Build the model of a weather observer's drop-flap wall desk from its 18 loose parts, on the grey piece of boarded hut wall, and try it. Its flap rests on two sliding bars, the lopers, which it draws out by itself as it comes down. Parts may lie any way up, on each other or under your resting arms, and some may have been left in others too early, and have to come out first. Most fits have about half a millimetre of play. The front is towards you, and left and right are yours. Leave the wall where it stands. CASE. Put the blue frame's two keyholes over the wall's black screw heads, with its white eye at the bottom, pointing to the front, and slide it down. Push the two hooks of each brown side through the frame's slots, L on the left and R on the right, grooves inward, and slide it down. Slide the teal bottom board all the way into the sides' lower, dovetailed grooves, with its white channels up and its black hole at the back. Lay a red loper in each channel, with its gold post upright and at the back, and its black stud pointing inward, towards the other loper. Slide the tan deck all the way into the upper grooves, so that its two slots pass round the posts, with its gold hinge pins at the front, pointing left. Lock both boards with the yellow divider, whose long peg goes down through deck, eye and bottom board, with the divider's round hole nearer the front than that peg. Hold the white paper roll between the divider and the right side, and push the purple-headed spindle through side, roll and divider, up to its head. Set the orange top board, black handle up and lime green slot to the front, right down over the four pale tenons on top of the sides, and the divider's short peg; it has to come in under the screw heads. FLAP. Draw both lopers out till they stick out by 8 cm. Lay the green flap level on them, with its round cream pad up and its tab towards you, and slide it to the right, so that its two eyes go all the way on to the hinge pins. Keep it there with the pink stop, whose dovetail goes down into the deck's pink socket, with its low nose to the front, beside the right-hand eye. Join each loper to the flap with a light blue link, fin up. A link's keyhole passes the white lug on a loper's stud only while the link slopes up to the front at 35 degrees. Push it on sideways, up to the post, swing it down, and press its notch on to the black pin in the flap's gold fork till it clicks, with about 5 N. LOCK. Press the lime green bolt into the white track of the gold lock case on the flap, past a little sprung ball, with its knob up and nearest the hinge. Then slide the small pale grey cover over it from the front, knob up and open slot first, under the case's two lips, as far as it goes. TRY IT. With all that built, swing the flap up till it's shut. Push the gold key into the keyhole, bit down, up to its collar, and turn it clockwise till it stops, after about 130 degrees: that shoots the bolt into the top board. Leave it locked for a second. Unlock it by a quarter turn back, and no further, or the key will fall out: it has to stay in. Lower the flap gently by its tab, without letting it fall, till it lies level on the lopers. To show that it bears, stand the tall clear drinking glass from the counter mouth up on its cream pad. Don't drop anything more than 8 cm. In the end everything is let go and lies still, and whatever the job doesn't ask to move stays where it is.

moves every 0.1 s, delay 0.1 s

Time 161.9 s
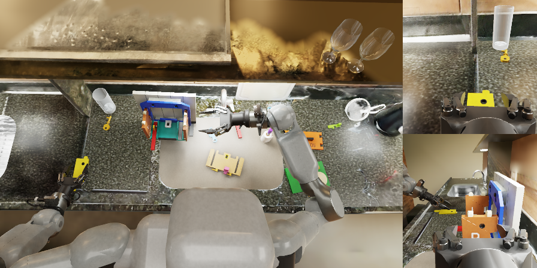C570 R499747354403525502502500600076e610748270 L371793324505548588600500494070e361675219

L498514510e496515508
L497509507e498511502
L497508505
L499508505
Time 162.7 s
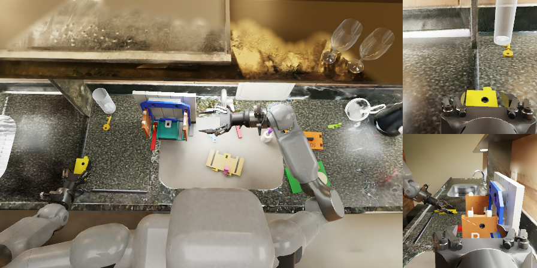C570 R499747354403525502502500600076e610748270 L371799329505548588600500495066e359682224

L498500500500500501481
L499500500500500500489
L499500500500500500489
L499500500500500500489
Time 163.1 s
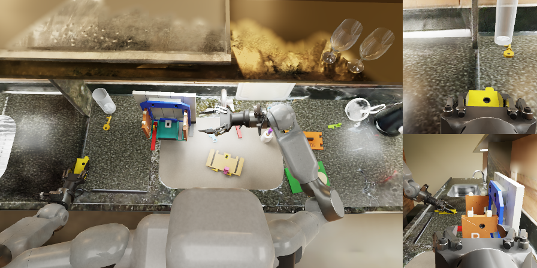C570 R499747354403525502502500600076e610748270 L370799329505548588600500495055e359682224

L499497500
L499495500
L500488500
L502482501
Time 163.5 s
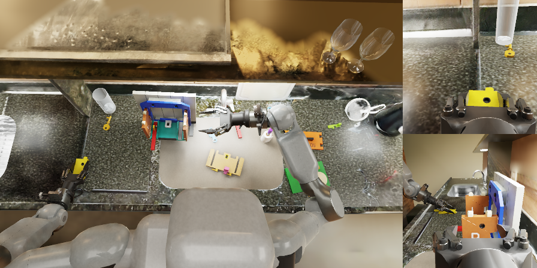C570 R499747354403525502502500600076e610748270 L370798329504548587600500495055e359681222

L502466502e511487467
L502452502e516482458
L502465504
L504487504
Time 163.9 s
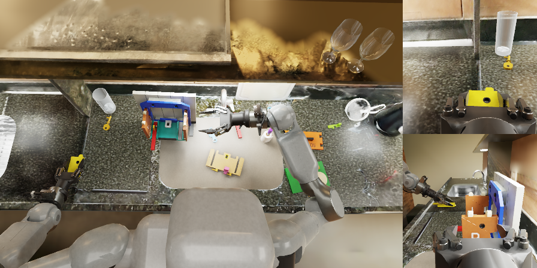C570 R499747354403525502502500600076e610748270 L369786328504549587600500495055e363676212

L503499501
hold
hold
R499501500502499498500e501498502
R496506498506497495500e502494506
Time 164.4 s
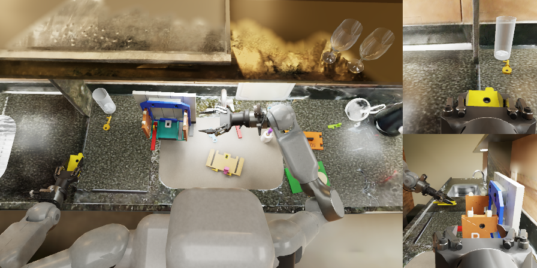C570 R499747354403525502502499600076e610748270 L370784329504548588600500495055e364675210

R493512496513494491500e505489510
R492518494519491486500e507483513
R495523494523488482500e509478517
R499526493527485479500e511473518
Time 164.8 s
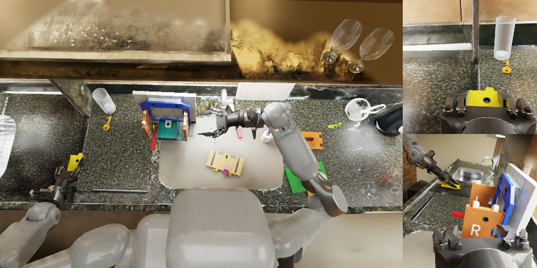C570 R497754353408540500491478597076e612743274 L370784329504548588600500495055e364675210

R506531493530481476500e512468518
R515533494531478474500e513465517
R525534496531476473500e514462514
R536533498530474471500e514461510
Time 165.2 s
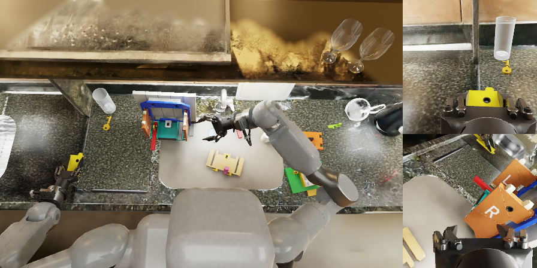C570 R501768350428569501452449571076e617731281 L370784329504548588600500495055e364675210

R545531501527473471500e513461507
R552526503524473471500e513462504
R558522504521475471500e512464500
R559516504518476472500e511467497
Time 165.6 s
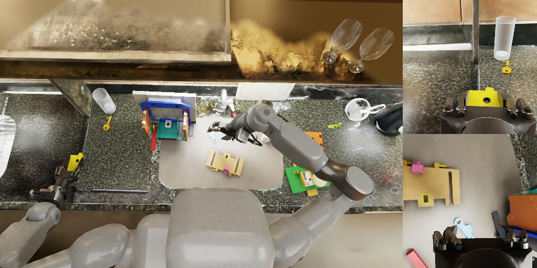C570 R520781351460591510412458524076e622716283 L370784329504548588600500495055e364675210

R557510505514478475500e510471495
R552506505511482478500e508475494
R544502504508486482500e507480494
R532500502505489486500e505486496
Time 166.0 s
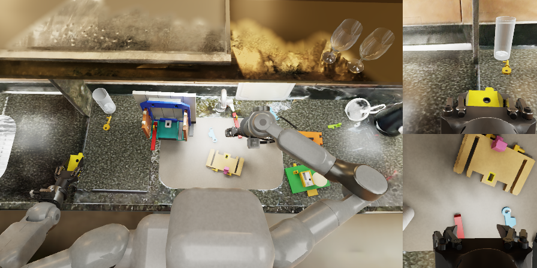C570 R542786353488597521401490489076e625706282 L370784329504548588600500495055e364675210

R519499502503494492500e503491497
R508499501501498497500e501496498
R502499500
hold
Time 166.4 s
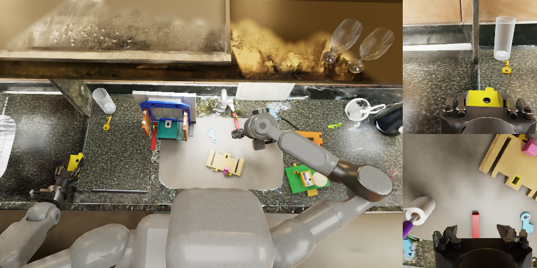C570 R549786354496597524402501481076e626702281 L370784329504548588600500495055e364675210

hold
hold
R500500500500500500460
R500500500500500500460
R500500500500500500466
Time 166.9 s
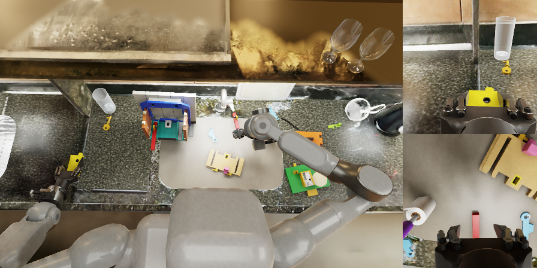C570 R549786354496597524402501481056e626702281 L370784329504548588600500495055e364675210

R500500500500500500484
R500500500500500500494
hold
hold
